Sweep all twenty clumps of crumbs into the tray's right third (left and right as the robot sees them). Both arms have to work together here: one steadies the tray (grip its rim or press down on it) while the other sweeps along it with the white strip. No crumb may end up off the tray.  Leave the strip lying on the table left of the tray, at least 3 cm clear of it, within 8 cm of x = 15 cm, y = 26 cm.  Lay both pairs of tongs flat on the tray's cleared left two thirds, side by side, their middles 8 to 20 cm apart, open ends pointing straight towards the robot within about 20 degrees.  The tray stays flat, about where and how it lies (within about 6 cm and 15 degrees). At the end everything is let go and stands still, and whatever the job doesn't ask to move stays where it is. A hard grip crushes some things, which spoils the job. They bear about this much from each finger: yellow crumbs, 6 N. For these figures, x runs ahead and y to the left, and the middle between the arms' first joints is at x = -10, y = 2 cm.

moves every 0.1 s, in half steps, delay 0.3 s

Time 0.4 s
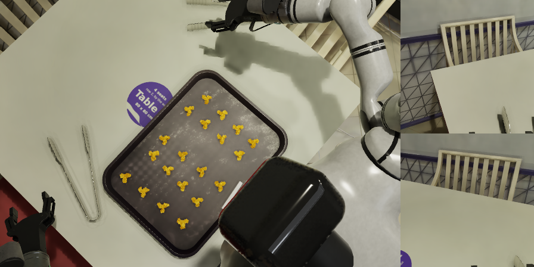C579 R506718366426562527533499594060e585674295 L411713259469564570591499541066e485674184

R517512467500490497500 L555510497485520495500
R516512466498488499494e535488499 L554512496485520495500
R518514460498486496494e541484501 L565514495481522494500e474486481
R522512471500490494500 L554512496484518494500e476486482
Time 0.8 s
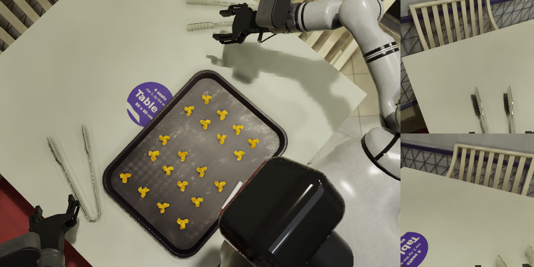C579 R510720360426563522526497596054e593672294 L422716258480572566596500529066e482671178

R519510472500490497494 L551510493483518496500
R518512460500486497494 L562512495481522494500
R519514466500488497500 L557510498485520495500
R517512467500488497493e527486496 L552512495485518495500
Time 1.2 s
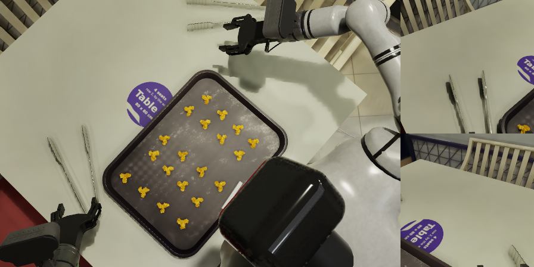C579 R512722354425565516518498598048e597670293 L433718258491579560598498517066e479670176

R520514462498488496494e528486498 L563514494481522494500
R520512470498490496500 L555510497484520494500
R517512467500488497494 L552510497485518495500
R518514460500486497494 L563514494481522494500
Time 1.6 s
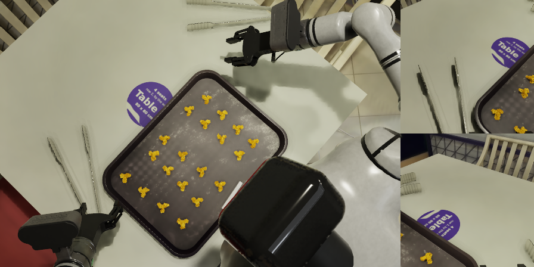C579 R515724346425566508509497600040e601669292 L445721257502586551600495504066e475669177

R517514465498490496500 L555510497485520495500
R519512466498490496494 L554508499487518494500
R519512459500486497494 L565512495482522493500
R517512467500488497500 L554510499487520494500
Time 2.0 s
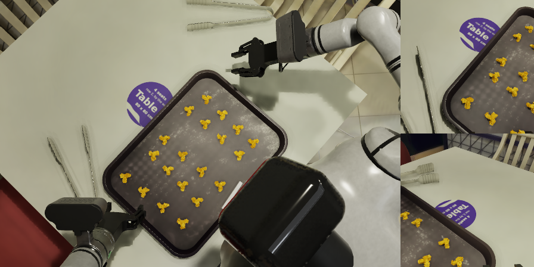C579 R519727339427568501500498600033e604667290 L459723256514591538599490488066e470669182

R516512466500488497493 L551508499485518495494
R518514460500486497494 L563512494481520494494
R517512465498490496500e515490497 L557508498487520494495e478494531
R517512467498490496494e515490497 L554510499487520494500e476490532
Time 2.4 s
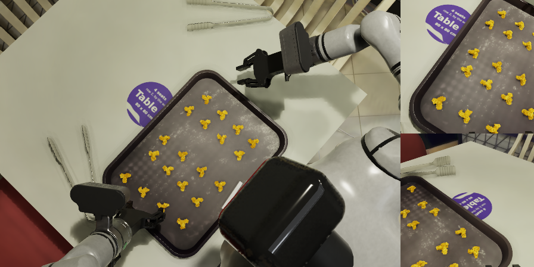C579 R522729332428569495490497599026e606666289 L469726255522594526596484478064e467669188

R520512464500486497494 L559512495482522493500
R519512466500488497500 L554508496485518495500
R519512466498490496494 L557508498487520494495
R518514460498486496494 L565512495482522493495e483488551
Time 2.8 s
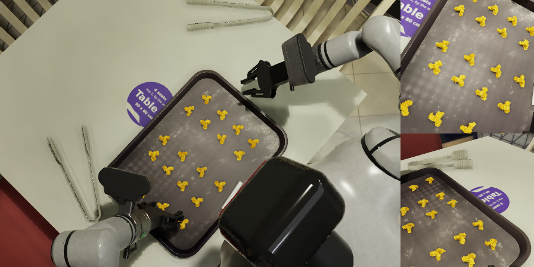C579 R525732324430571488481498598018e608665288 L482728254529595511591476466059e464668196

R517512467500488497500 L557508498487520494500e478482544
R517512467500490497500 L551508499488520495500
R517512465500488497500 L552510495485518495500
R517510465498488496500 L558508497487518494500
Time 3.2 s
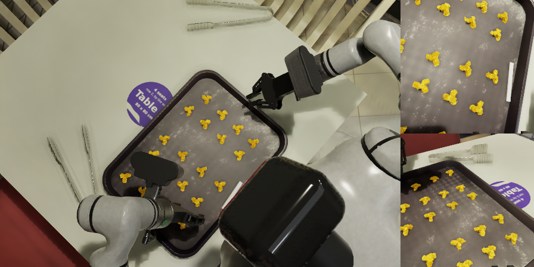C579 R529734317433572482473498596012e609664286 L494730253534594497584468457055e463667206

R511506481500494497500 L533504499493512496500e484482534
R510506485500494497489 L527502499493510496494e480478530
R509506484498494499489 L520504498493508499494
R509506484 L525504498493508499500
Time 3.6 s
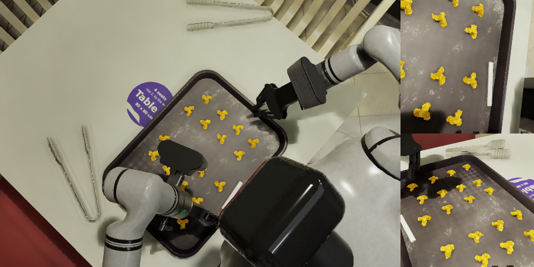C579 R531736311436573478466499594012e610663285 L504732252536592485578461451055e463666214

R506504487500496500500 L525504498494508498500
R506504487 L520502498495508496500e488482524
R505504488500496497500 L517502499497506497500e483478523
R505504491 L509502502497504500500
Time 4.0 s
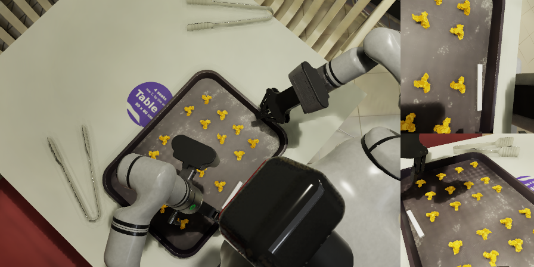C579 R533737309437574475463500593000e611663285 L507733251536591478575458449049e462663219

R504502493500496500500 L511502499496504499500
R505502491 L515502497496506499500
R505502491 L511502499e490484518
R501500496 L506500500e485484511
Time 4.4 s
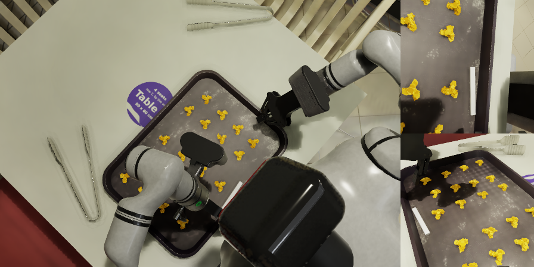C579 R533738307438574474461500592000e611663284 L510733251537590475573456448049e461661223

L496500502
L496500499
hold
hold
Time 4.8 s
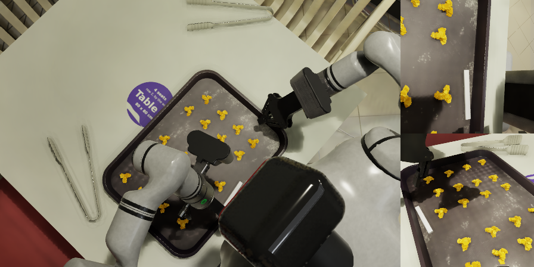C579 R534738306438574474461500592000e611663284 L512733251536589473571455447049e461659225

L510508506
L521516513500498500500
L536524520501496498500
L539526523e515494529
L536522520e511488533
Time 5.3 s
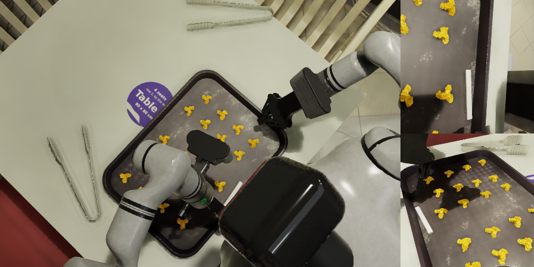C579 R534738306438574474461500592000e611663284 L514735252536589473572455447049e461659227

L527518518500500500500
L523518510
L522516505
L516512506500500500500e498488514
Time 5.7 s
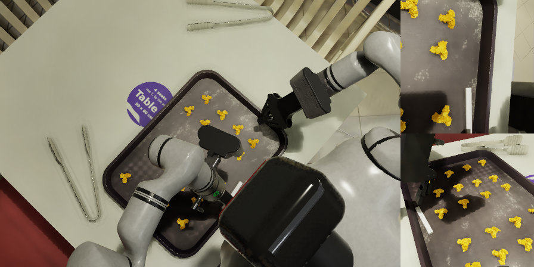C579 R534738306438574474461500592000e611663284 L520740256537589474573455449049e464658231

L510508503e490482515
L503508503
L501512498
L505512497
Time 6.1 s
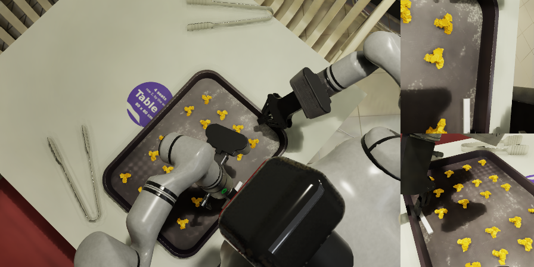C579 R534738306438574474461500592000e611663284 L523742257537589474573454449049e466658233

L507512495e495492506
L504508498e492490506
hold
hold
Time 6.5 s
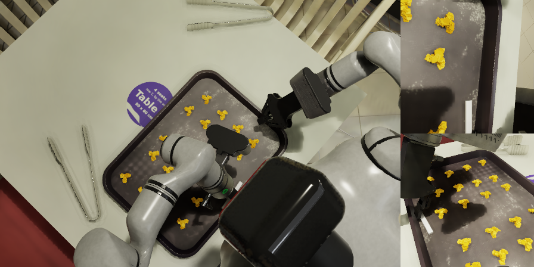C579 R534738306438574474461500592000e611663284 L524745256537589474573454449049e466657234

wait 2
L500502500
L500504500
L500506500
L501506498
L504506498e492488509
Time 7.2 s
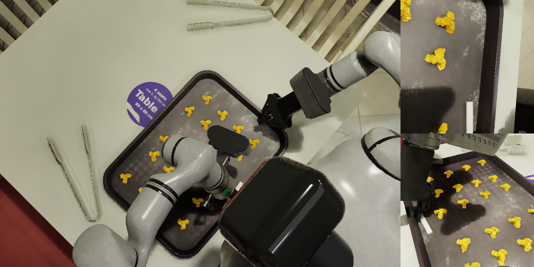C579 R534738306438574474461500592000e611663284 L524745256537589474573455449049e465656235

L504506498e491484511
L499504502
L499504502
L500504500
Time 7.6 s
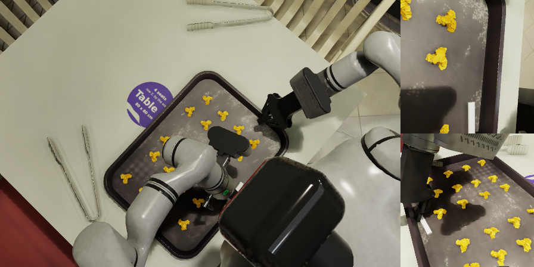C579 R534738306438574474461500592000e611663284 L524746256537589474573454449049e465655236

L501506498
L503506500e496490507
L500500500
L500500500
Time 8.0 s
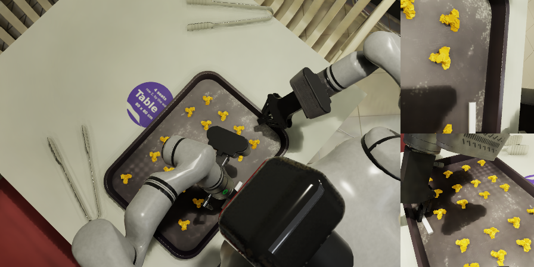C579 R534738306438574474461500592000e611663284 L523747256537589474573455449049e465654237

hold
L504500498
L498498509
L493498520
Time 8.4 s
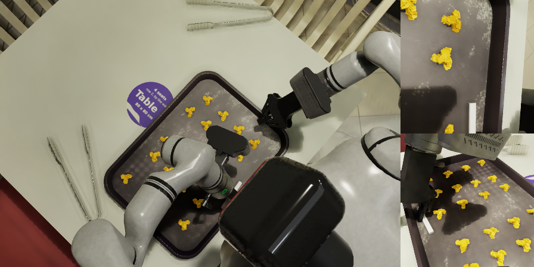C579 R534738306438574474461500592000e611663284 L523747257537589474573455449048e465654237

L494498532
L495498533e517480533
L497498529e515478531
L494498529
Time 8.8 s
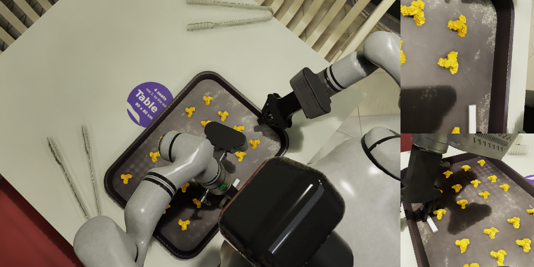C579 R534738306438574474461500592000e611663284 L522747260537589474573455449048e466653239

L498486511
L505470497
L472460487509500511485
L438454486522500524485
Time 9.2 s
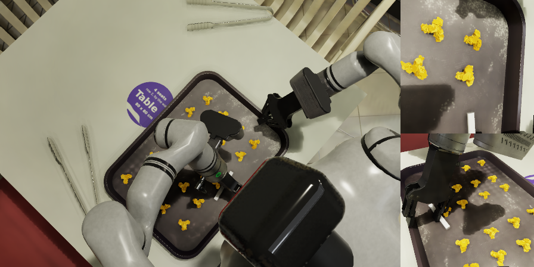C579 R534738306438574474461500592000e611663284 L520746265537589474573455449048e467649243

L432472487520500523475e432450478
L451490492513500516483e459464489
L468496494509500511490
L481496494508502506500
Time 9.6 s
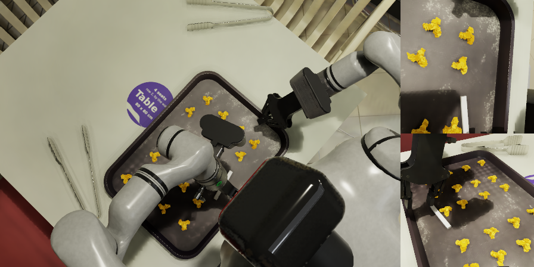C579 R534738306438574474461500592000e611663284 L514738262527595483577468446029e458644240

L481498494505500507500
L485498495505500507500
L487498494506500505500
L485498495506500505500
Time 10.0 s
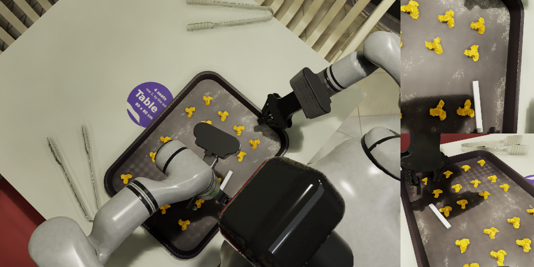C579 R534738306438574474461500592000e611663284 L509737261521597487579475444019e453640238

L485500495503500505500
L491500498
Le498508493
Le500508494
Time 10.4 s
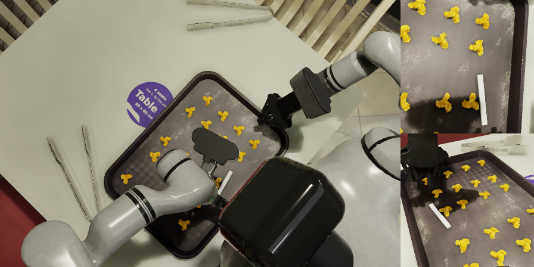C579 R534738306438574474461500592000e611663284 L507737260518598490580480443019e451639237

hold
L504500498
L504500498
hold
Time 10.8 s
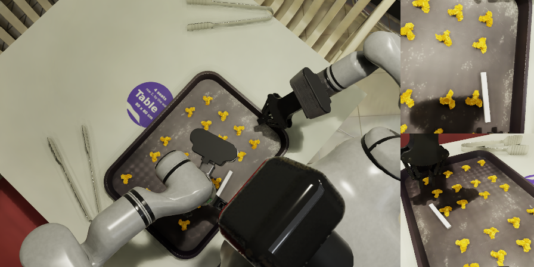C579 R534738306438574474461500592000e611663284 L505737260517598491580481443019e451639236

hold
hold
R498510499500496500500 L508504512503498503500
R496520499500494500500 L515510523503496505500
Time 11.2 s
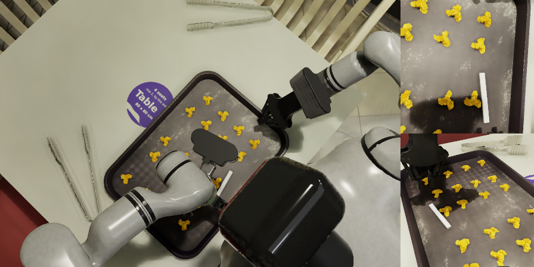C579 R534738306438574474461500592000e611663284 L506737259517598491580481443019e452640237

R494528500500494500500 L526518538505496510500
R493530502500494500500 L532522546507494514500
R496518502 L525514529505498510500
R496510502 L522514524503500508500
R499510502 L517516530502496510500
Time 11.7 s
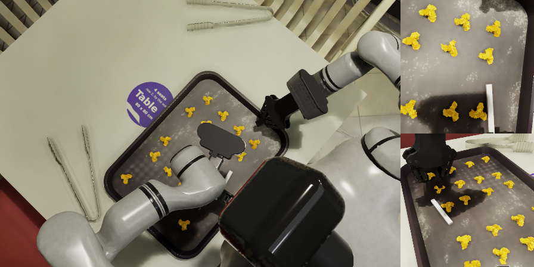C579 R533743306440574471457500590000e609664286 L510740267511599495584488447019e457641241

R499510502 L524514531503498508500
R499506502 L517508520503498505500
R500506500 L511512512
R500508500 L505516510503498503500
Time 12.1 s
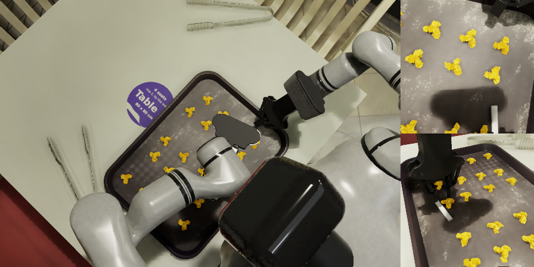C579 R533745306440574470456500590000e608665287 L514743272505600497586494449019e465643246

R500510500 L506516508
R499508502 L508514506e517494511
R500504503 L505508504e511490512
R500506503 L503508503
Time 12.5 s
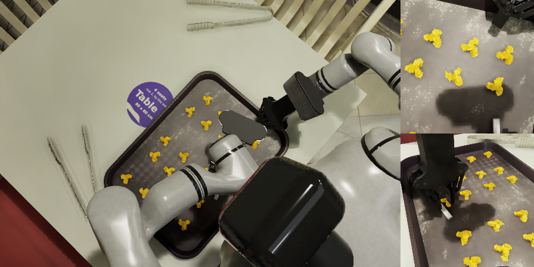C579 R533746306440574470456500590000e607665288 L515745274503600499586497450019e469644248

R502508501 L499512502
R499510502 L500514500
R499508502 L502510501
L503506500
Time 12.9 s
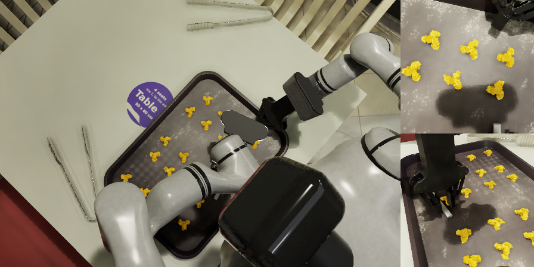C579 R533747306440574470456500590000e607666288 L515748275503600499586497450019e471643249

hold
hold
hold
hold
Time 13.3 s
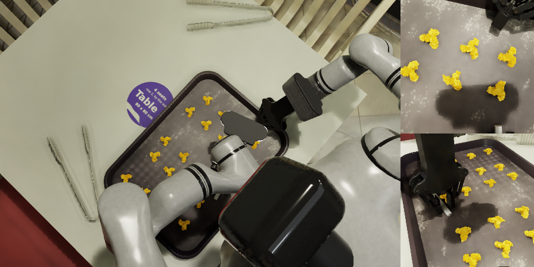C579 R533748306440574470456500590000e606666288 L516749275503600499586497450019e471644249

L499502502
L496502502
L497504500
L499504502
L499506502
L500506500
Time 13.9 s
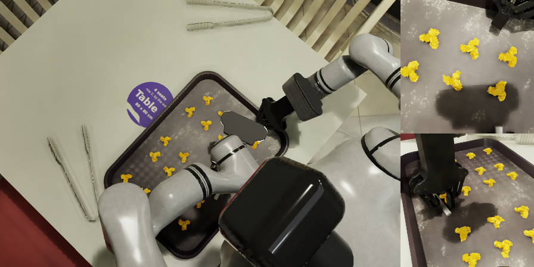C579 R533748306440574471456500590000e606666288 L515749275503600499586497450019e471644249

L500506500
L500506500
L500506500
L500506500
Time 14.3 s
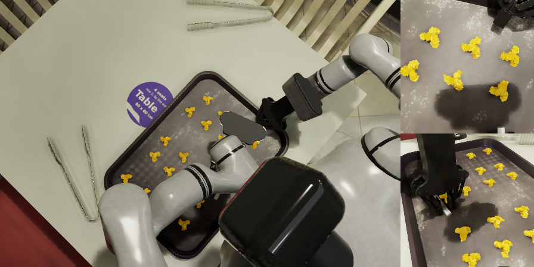C579 R533748306440574471456500590000e606666288 L515751275503600499586497450019e472645249

L500500500
hold
hold
hold
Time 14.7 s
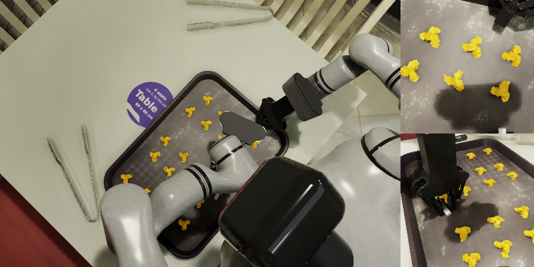C579 R533748306440574471456500590000e606666288 L515751275503600499586497450017e472645249

L500500500500500500492
R500502500 L500500500500500500492
L500500500500500500495
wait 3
R500516500 L500506500
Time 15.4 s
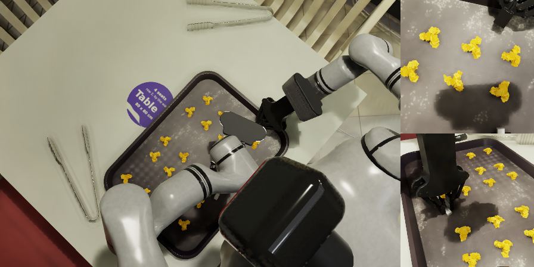C579 R533749306440574471456500590000e606666288 L515751275503600499586497450010e472645249

R500520500 L500510500
R498514499 L500510500
R500508500 L501500498
R504506501 L501500498500500500492
R507504501 L501494498500500500492
R507504501 L500494500500500500494
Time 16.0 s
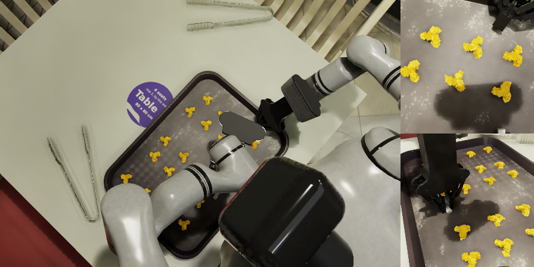C579 R532751306439573470456500590000e605667288 L515752275503600499586497450008e472645249

R507504501 L497496500500500500494
R506504500 L496498502500500500494
R506504500
R504504501 L499502502
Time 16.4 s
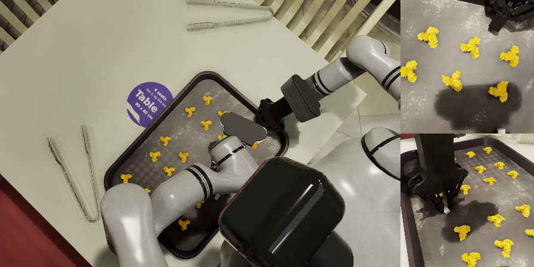C579 R532751306439573470456500590000e605667288 L515751275503600499586497449008e472645249

R504504501 L499506502
R504504501 L500508500
R504502501 L501506498
R506502500
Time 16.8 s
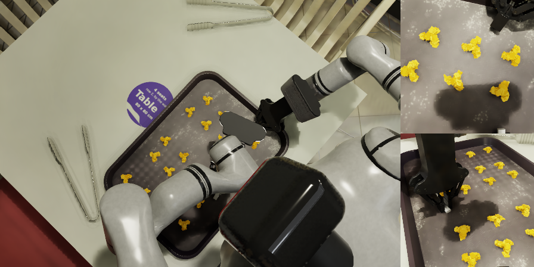C579 R532751306439574470456500590000e605667288 L515751275503600499586497450008e472645249

R504502501 L501500498
R504502501 L501496498
R504502501 L501492498
R504502501 L497496500
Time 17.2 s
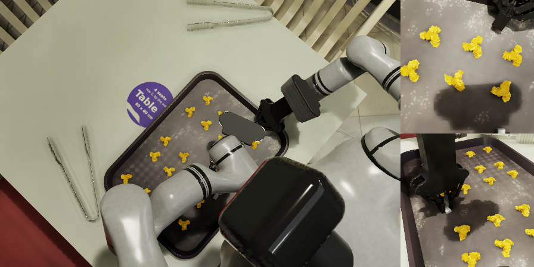C579 R532751306439574470456500590000e605667288 L515752275503600499586497450008e472645248

R504502501 L497500503
R504502501 L499502502
R504502501 L500504500
R504500501 L503504500
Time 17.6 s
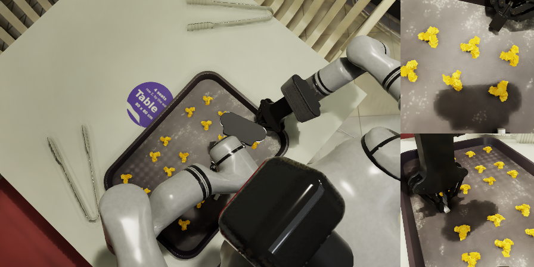C579 R532751306439574470456500590000e605667288 L515751275503600499586497450008e472645248

R504500501 L501504498
L503504500
L500504500
hold
